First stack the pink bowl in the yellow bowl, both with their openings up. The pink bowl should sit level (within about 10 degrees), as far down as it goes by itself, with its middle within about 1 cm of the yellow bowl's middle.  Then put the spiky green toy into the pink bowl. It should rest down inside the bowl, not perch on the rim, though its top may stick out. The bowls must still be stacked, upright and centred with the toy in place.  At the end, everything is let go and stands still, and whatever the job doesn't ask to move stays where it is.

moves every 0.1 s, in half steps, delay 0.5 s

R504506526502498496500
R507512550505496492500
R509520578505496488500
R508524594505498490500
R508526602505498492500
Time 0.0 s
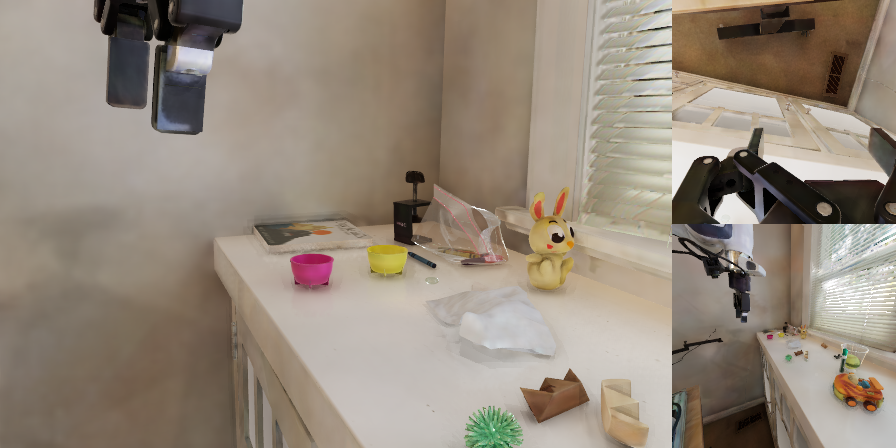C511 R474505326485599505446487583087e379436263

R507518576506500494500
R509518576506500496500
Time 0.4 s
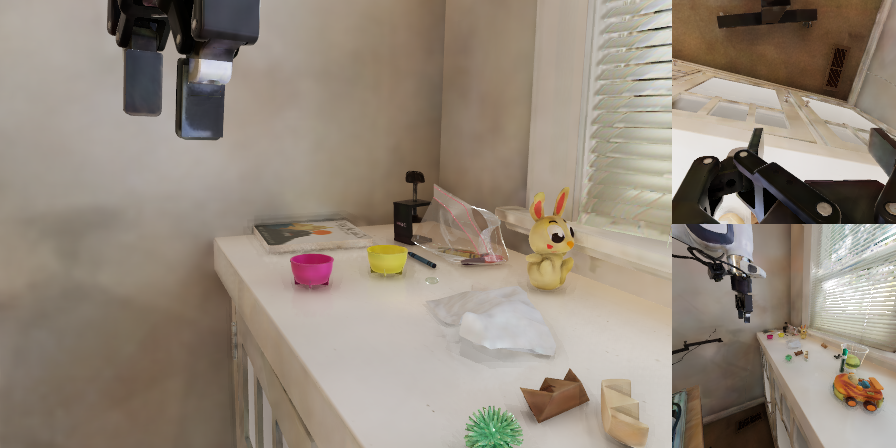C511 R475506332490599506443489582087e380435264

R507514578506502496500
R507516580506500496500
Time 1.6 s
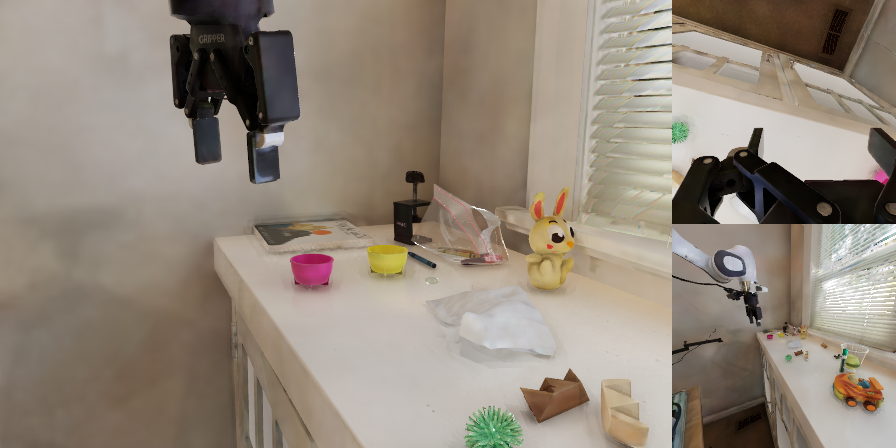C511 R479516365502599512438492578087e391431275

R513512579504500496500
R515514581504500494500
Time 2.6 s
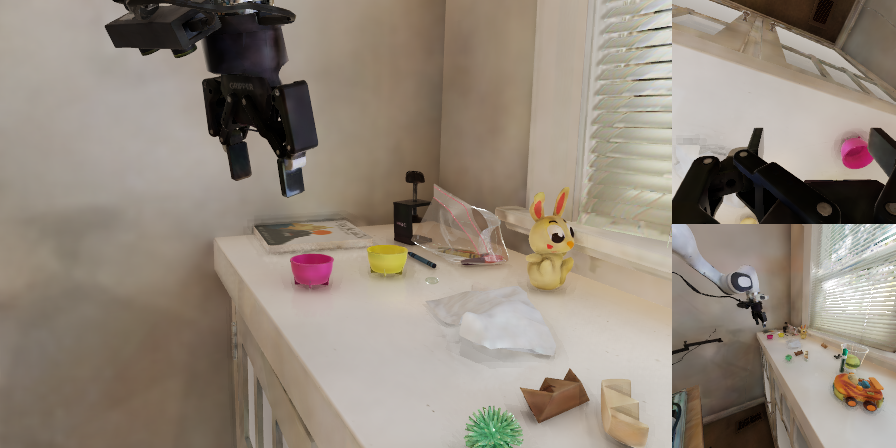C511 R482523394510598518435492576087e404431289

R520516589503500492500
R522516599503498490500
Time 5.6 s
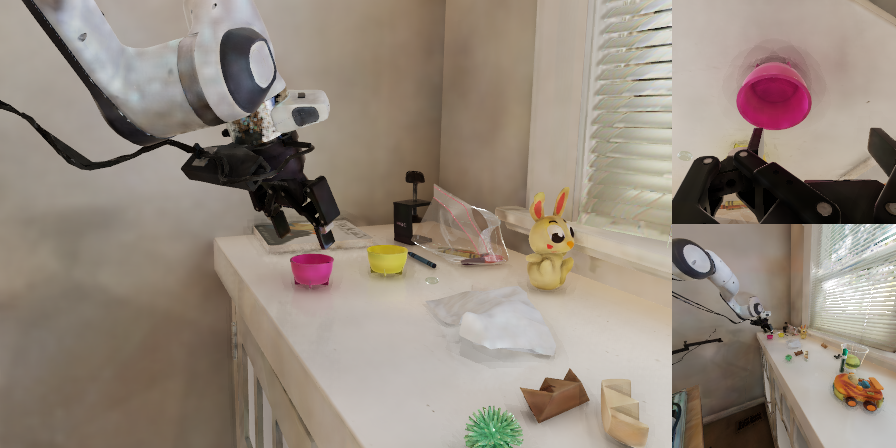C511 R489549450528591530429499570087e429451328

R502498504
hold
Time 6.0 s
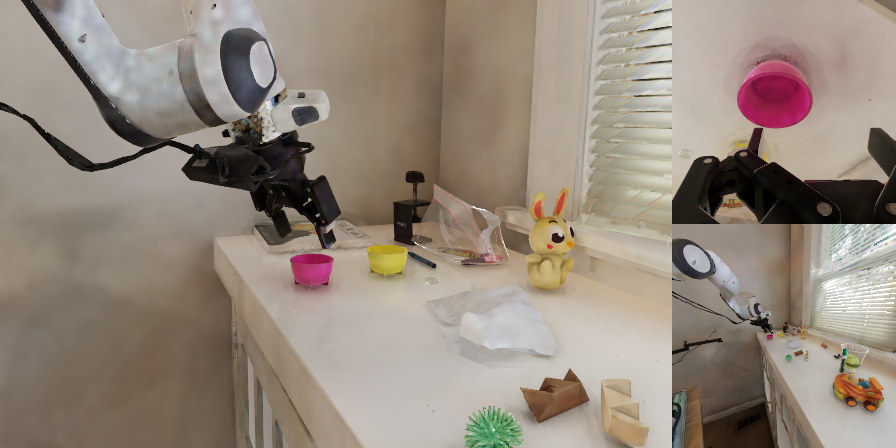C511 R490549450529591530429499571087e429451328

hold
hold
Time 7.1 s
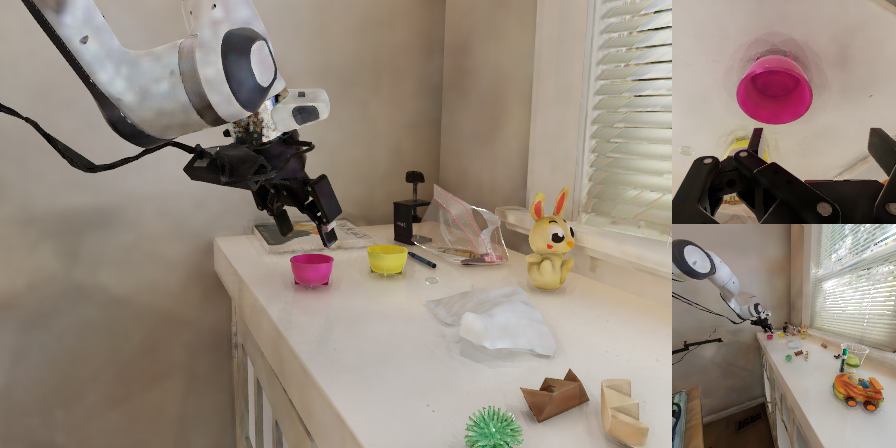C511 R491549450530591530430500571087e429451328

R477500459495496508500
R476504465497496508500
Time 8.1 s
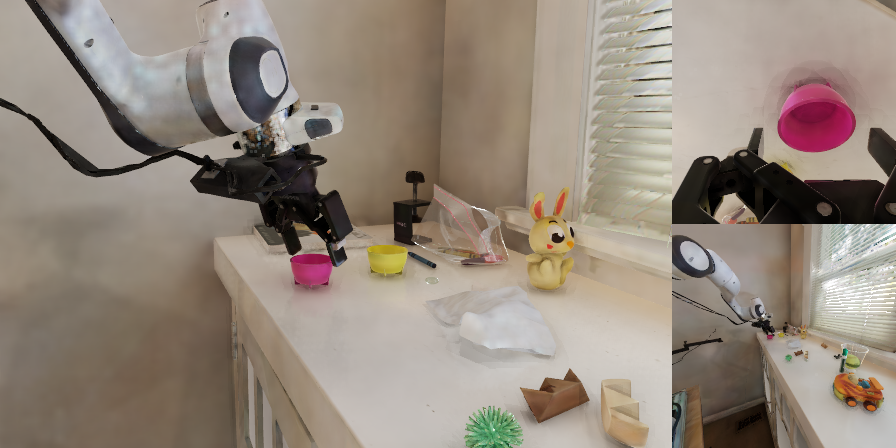C511 R493554442527593525431501572087e430450326

R487496485500496506500
R487496487
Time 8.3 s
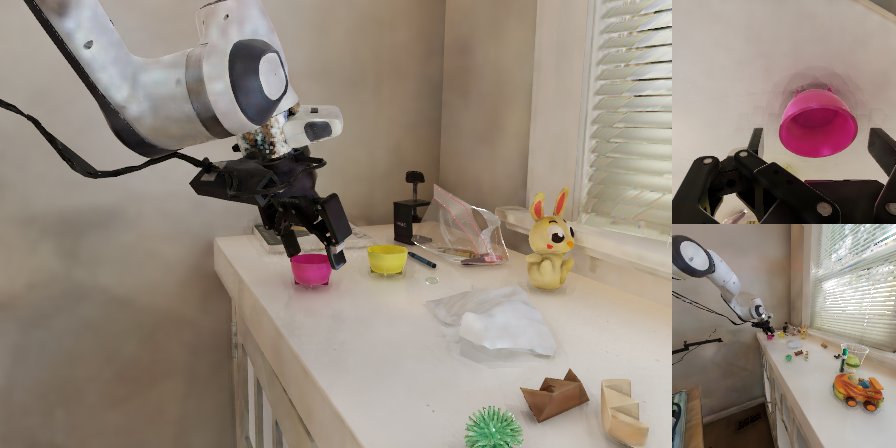C511 R493554441527593524431502572087e430450326

R489494489
R492494493
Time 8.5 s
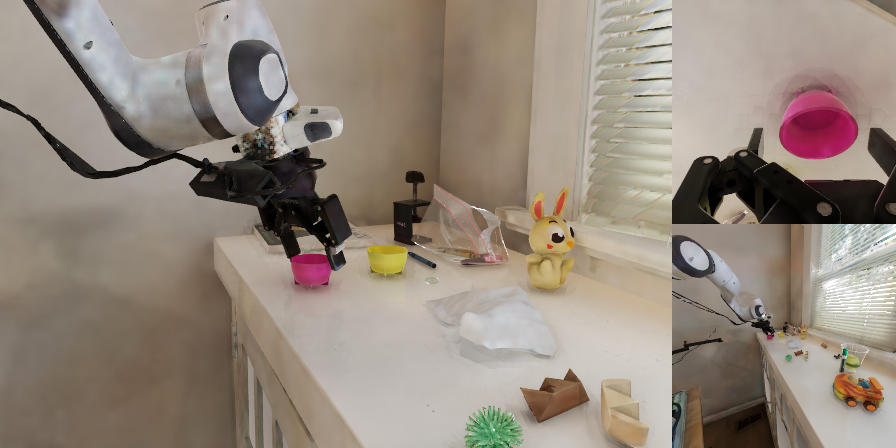C511 R493555441527593524431502572087e430450326

R496496496
hold
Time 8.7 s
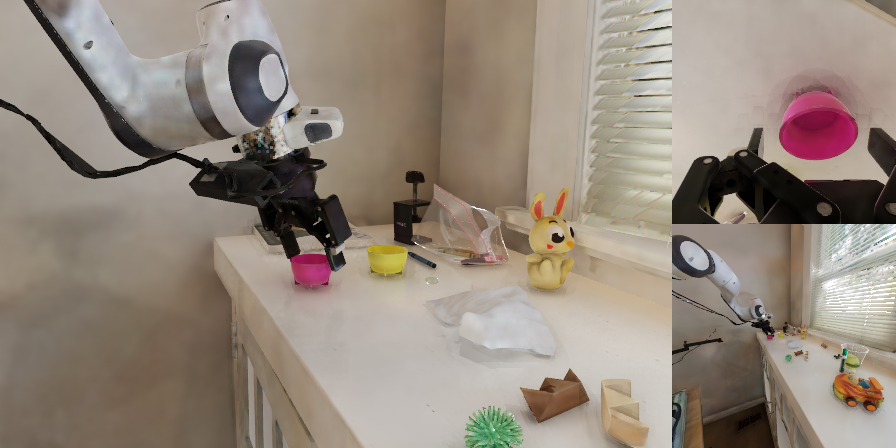C511 R493555441526593524430501572087e430450326

hold
hold
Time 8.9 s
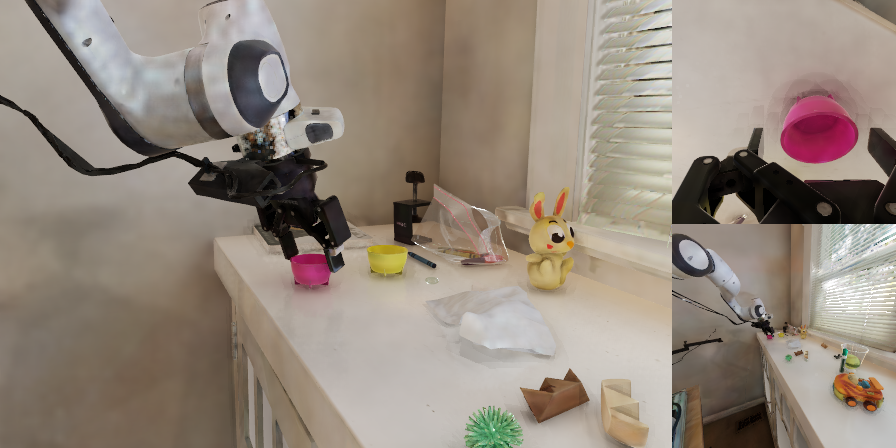C511 R492555440525594524430500571087e430449325

R502502502
hold
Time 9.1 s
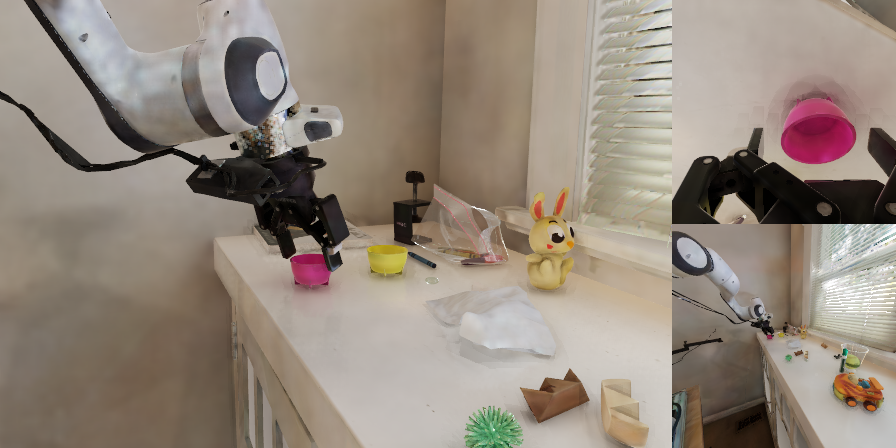C511 R491554439524594525429500571087e430449324

hold
hold
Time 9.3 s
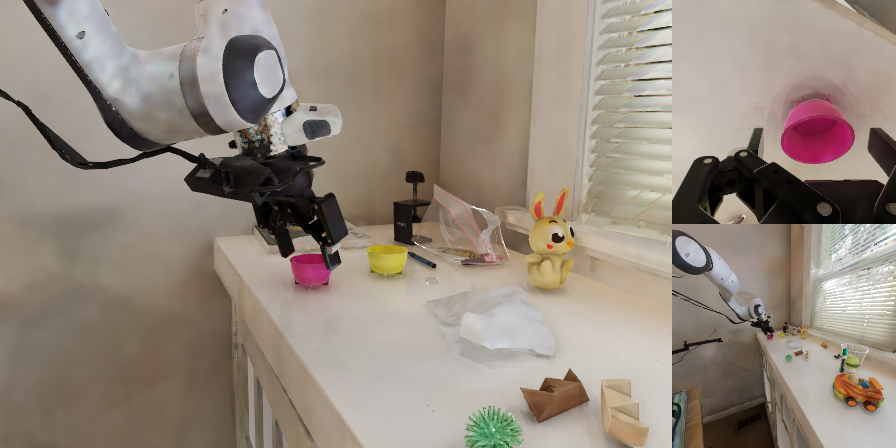C511 R491554439524594525429500571087e429448324

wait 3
R502502504500500500460
R502502504500500500460
R502502504500500500460
R502502504500500500460
R502502504500500500460
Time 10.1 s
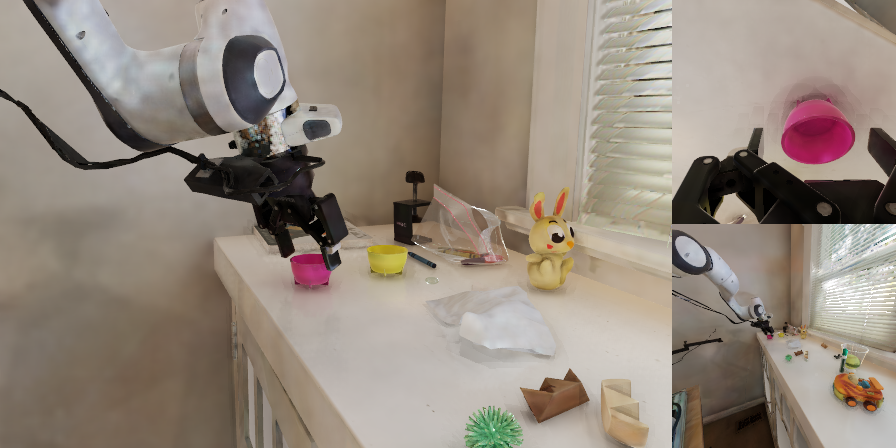C511 R491554439524594525429500571087e429448324

R502502502500500500460
R502502502500500500460
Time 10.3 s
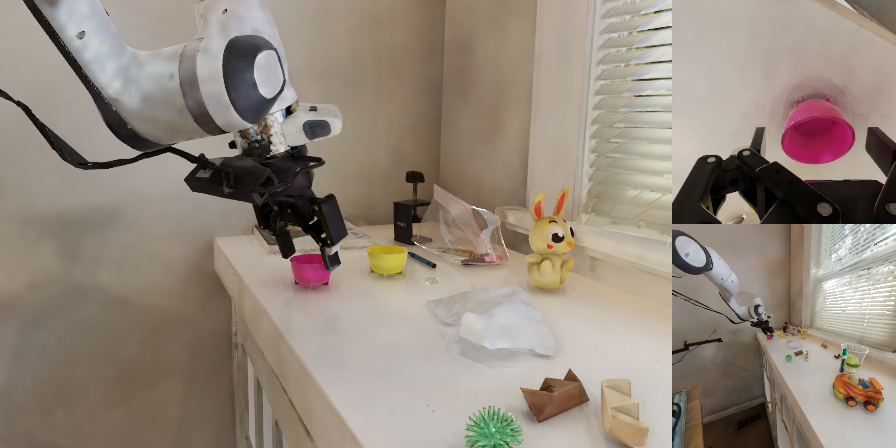C511 R491554439524594525429500571080e429448324

R502502502500500500460
hold
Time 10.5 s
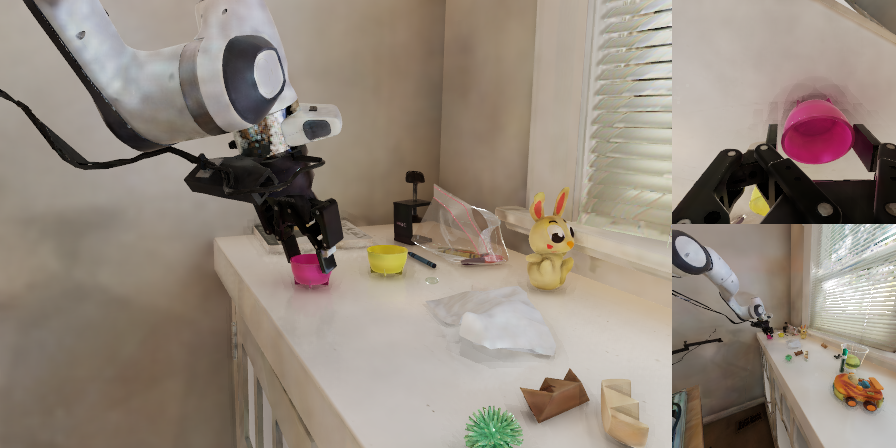C511 R491554439524594525429500571062e429448324

hold
hold
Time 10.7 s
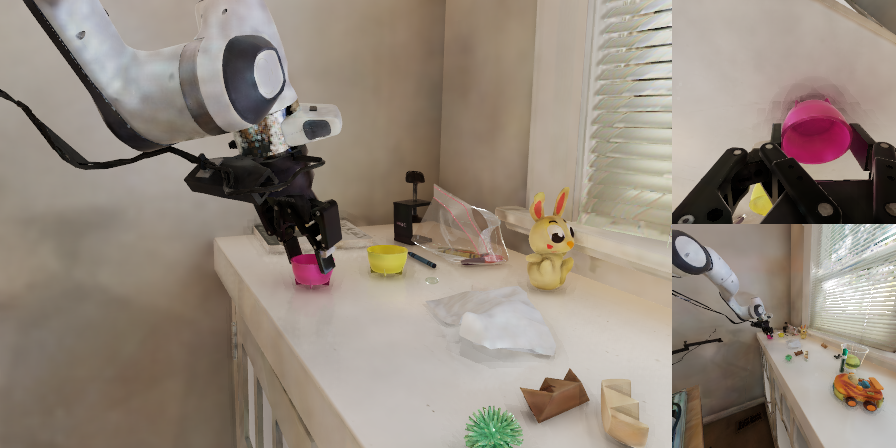C511 R491554439524594525429500571059e429448324

hold
R500476502
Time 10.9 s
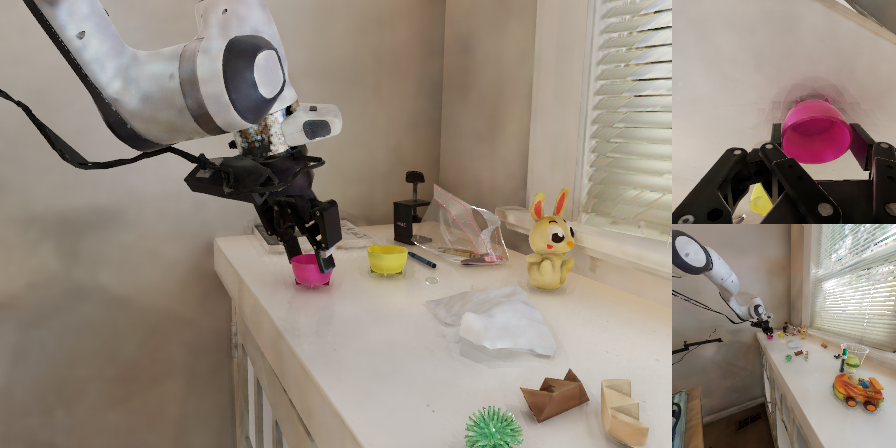C511 R491554439524594525429500571059e429448324

R500452502
R517414509
R531384512
R549394517
R564418524
R570448530
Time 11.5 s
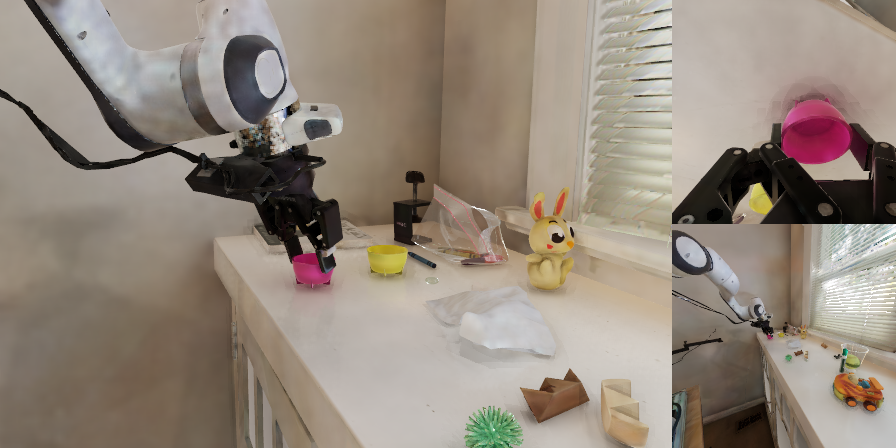C511 R492553440524594525429499571059e430448324

R552476527
R550494531
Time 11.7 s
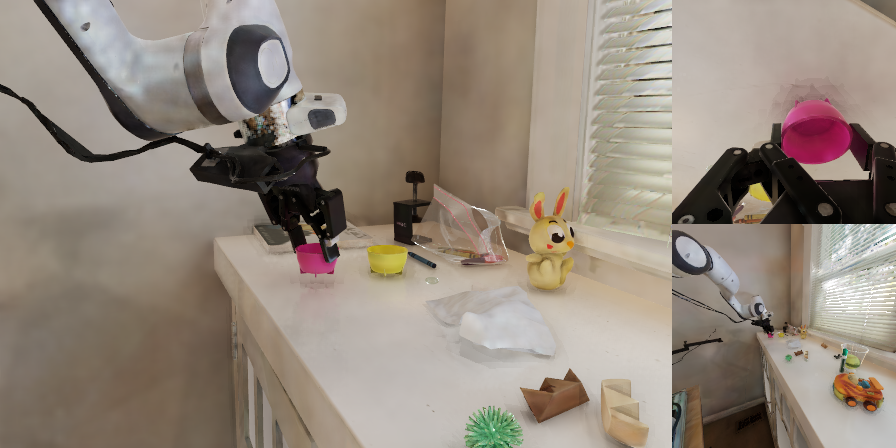C511 R494549442524593526429499571059e430448324

R546502533
R546500531
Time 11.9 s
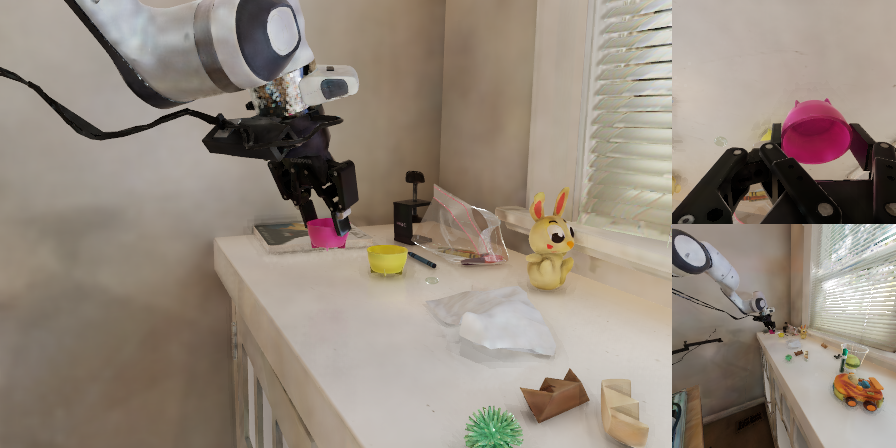C511 R498540443525593526429499571059e430448324

R542496527
R536494524
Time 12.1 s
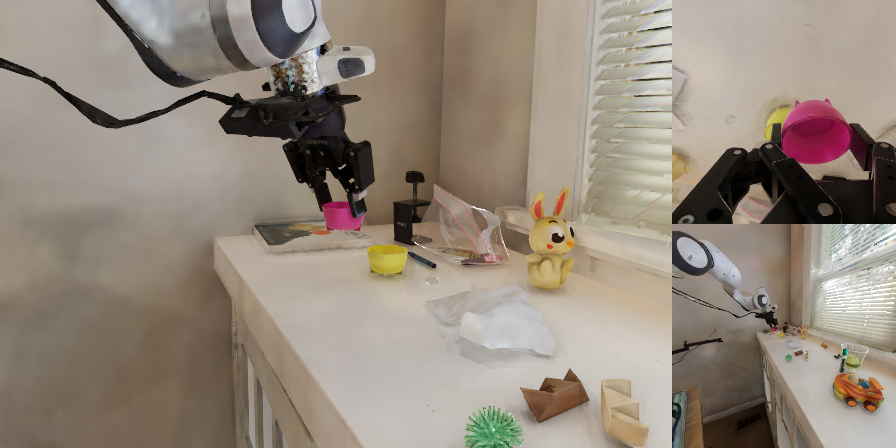C511 R503536444525593526429499571059e431450325

R529492518
R521492515
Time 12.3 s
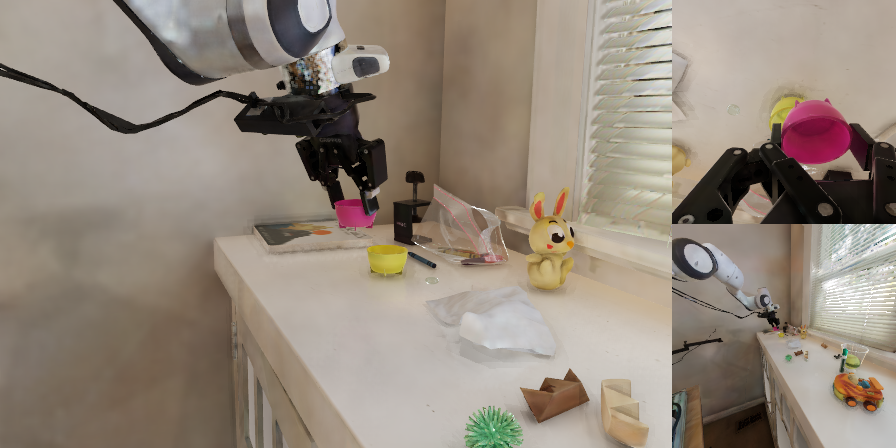C511 R507536446525593526429499571059e434452327

R519494513
R515494511
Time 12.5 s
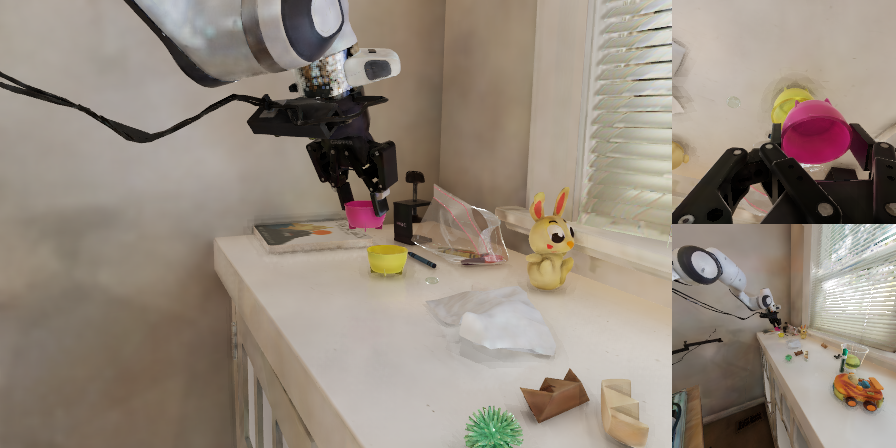C511 R510537449525593526429499571059e436455329

R515494509
R514494507
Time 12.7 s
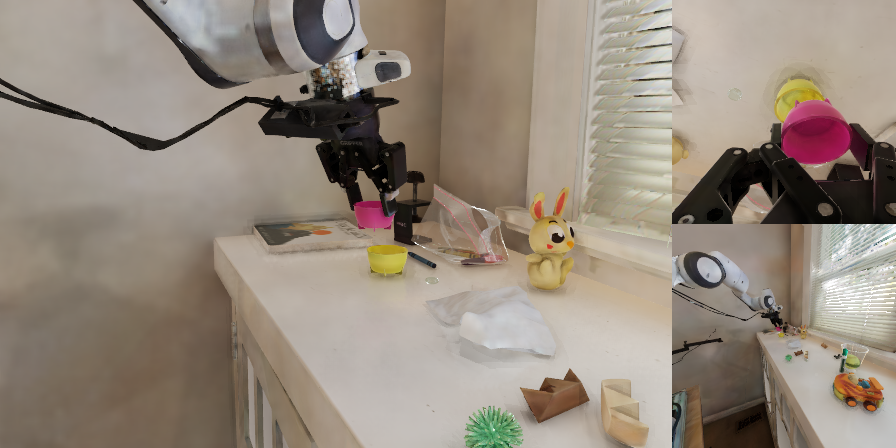C511 R513537450525593526429499571059e438458331

R510494505
R506492502
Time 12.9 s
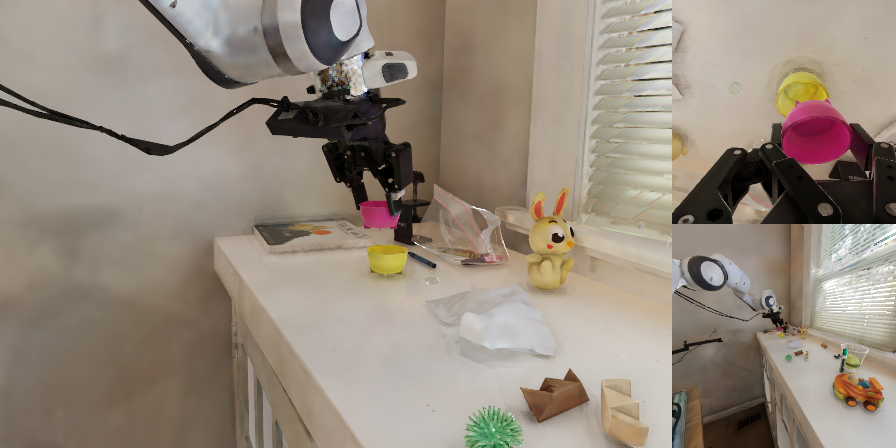C511 R515537451525593526429499571059e439460332

R500492500
R498490498
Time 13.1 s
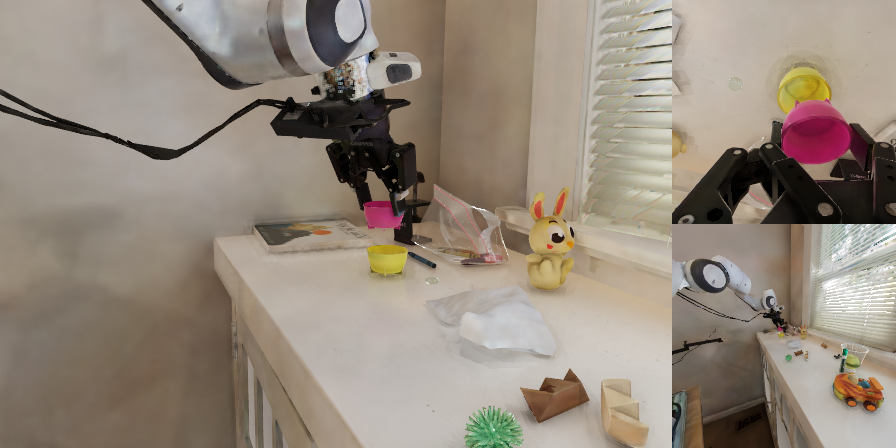C511 R517537452525593526429499571059e440461333

R496490496
R496490496
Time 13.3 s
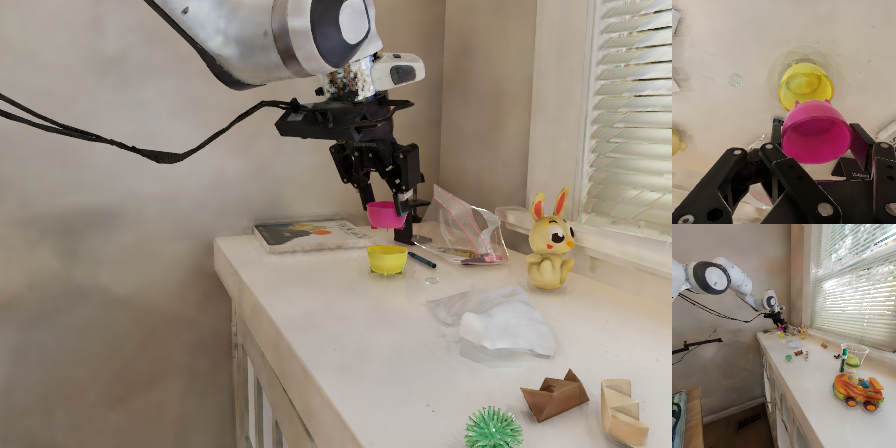C511 R518538453525593526429499571059e440463333

R496490496
R496494498
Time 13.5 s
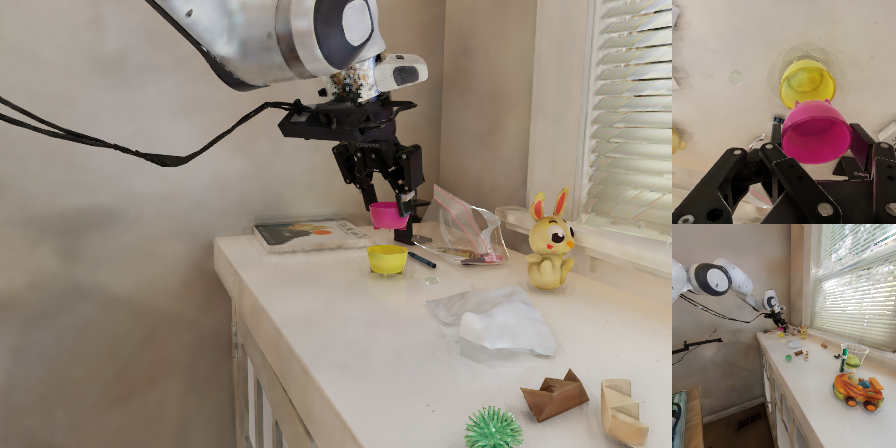C511 R519538453525593526429499571059e441464334

R494496500
R494498500
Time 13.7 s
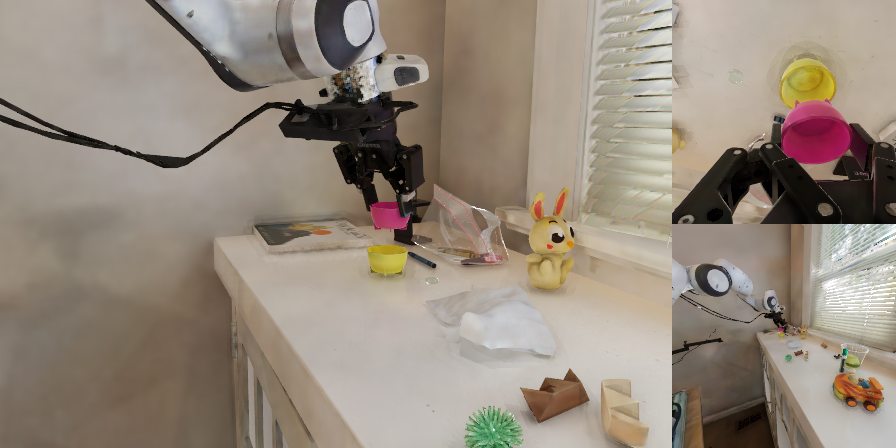C511 R519538454525593526429499571059e441464334

hold
hold
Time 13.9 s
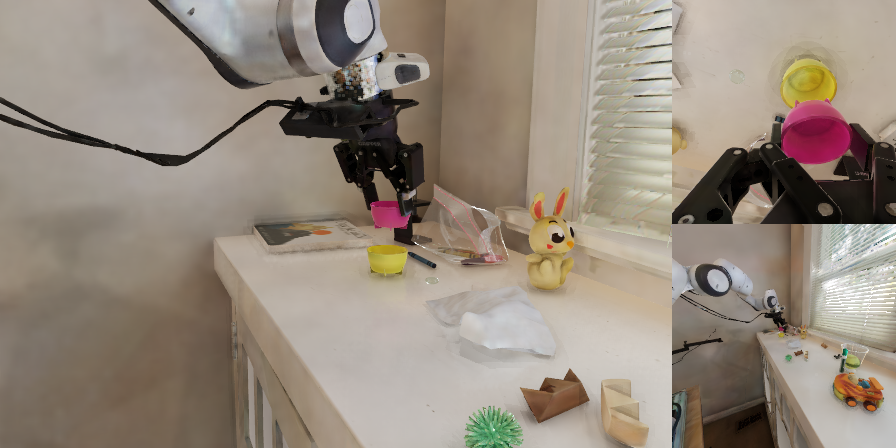C511 R519537453524594525429499571059e441464334

hold
R502500496
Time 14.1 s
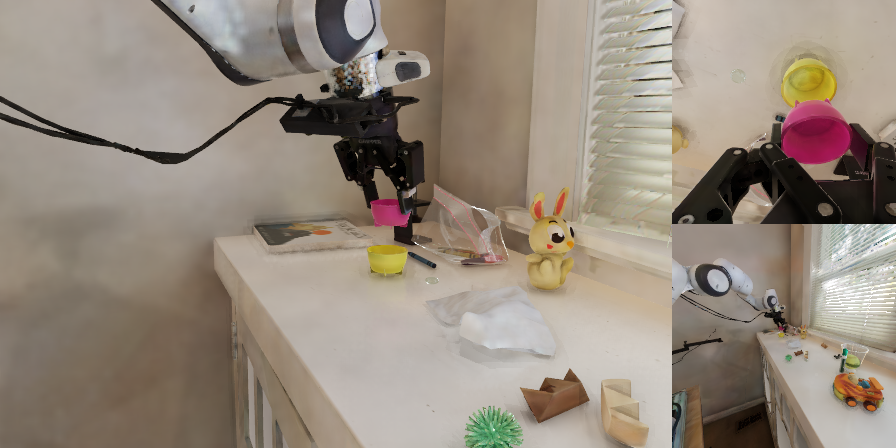C511 R519537453524594525429499571059e441464334

R502500496
R502500496
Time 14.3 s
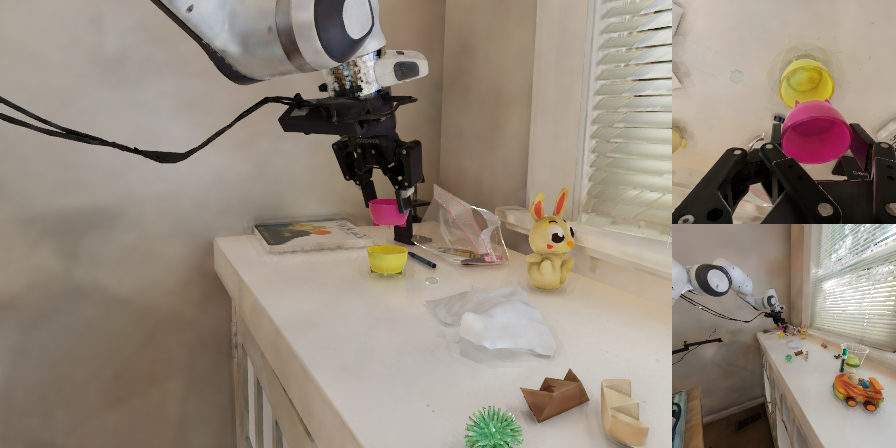C511 R518537453524594525429499571059e441464334

hold
hold
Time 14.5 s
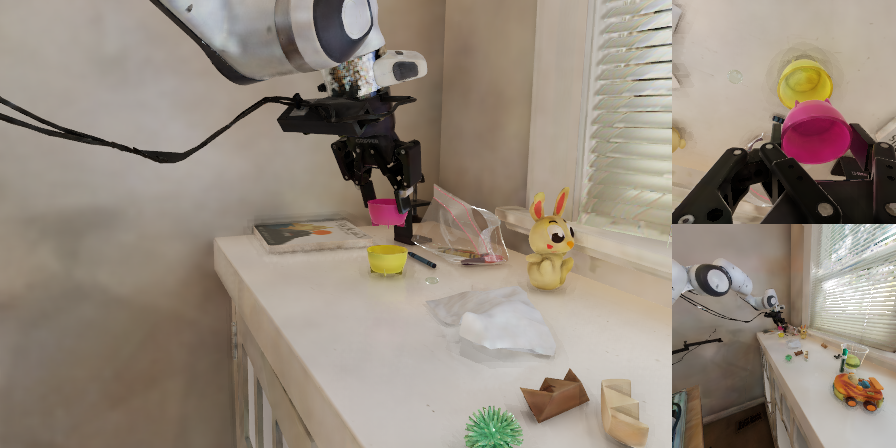C511 R518537454524594525429499570059e441464334

hold
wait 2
R498514496
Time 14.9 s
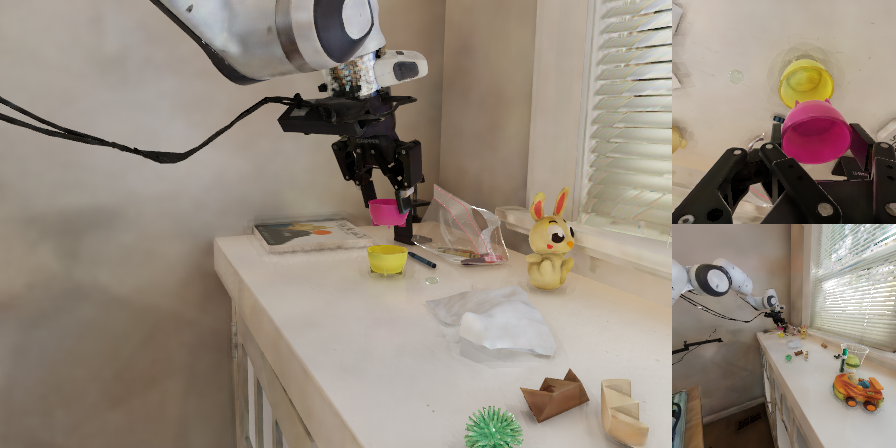C511 R518537453524594525429500571059e441464334

R496528496
R496538496
R498540500
R500534502
R502530506
R503524508
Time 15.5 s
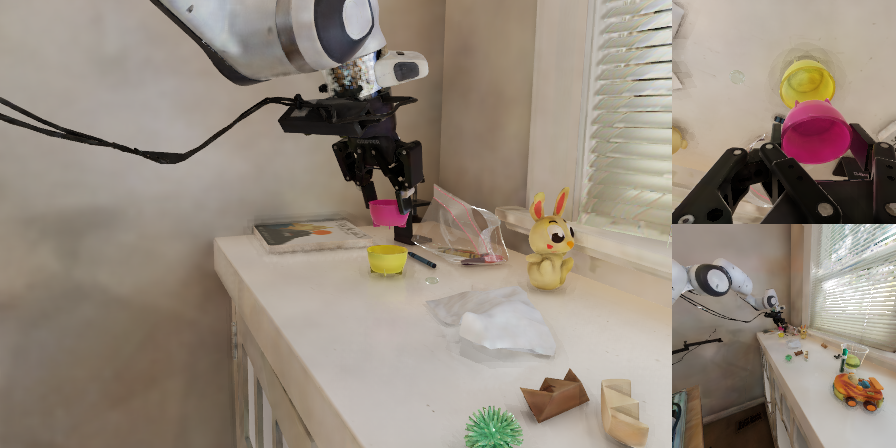C511 R518537453524594524429500571059e441464334

R503522510
R503522510
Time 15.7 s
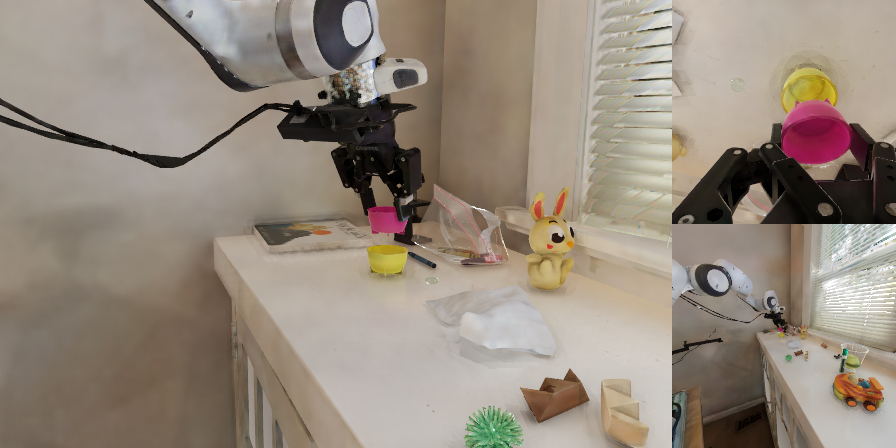C511 R518540452524594523429500570059e441464334

R505522510
R505524510
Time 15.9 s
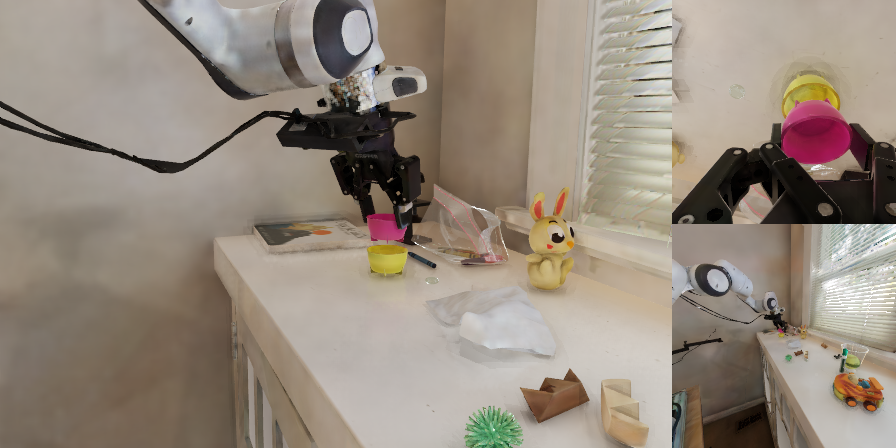C511 R517542452523594523429500570059e441464334

R505524512
R505524512
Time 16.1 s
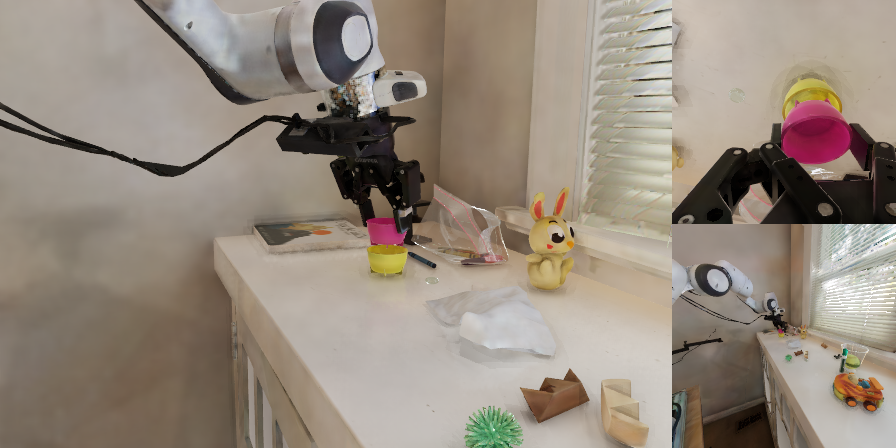C511 R517543451523594523429500570059e441464334

R503526512
R503524512
